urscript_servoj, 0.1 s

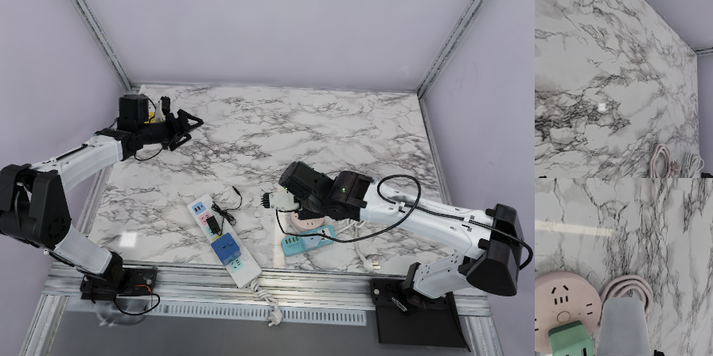R joints 64 89 74 -49 19 -41, 213 -91 172, 47 23 -85, 86 12 50, 26. L joints -11 95 61 -5 33 -46, 419 224 164, 53 -66 -53, 5 -60 80, 83. Camera -114 -29 872, 47 3 -88, 4 -100 -1
servoj([1.1195, 1.5619, 1.2886, -0.8475, 0.3233, -0.7137]) # right
rq_move(184) # right
servoj([-0.1841, 1.6600, 1.0591, -0.0948, 0.5831, -0.8042]) # left
rq_move(32) # left

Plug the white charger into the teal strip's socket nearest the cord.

servoj([1.0948, 1.5423, 1.2856, -0.9836, 0.2338, -0.7808]) # right
rq_move(255) # right
servoj([-0.1351, 1.6737, 1.0886, -0.1263, 0.4756, -0.6089]) # left
rq_move(29) # left
